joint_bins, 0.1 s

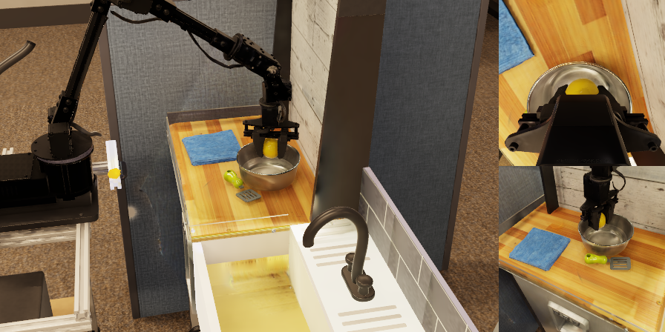R joints 3 24 10 2 54 -67, 360 13 51, 4 2 -100, 93 -37 3, 27. Camera 108 -1022 673, 17 83 -53, 98 -20 0

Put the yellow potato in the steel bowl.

128 130 128 127 124 129 116
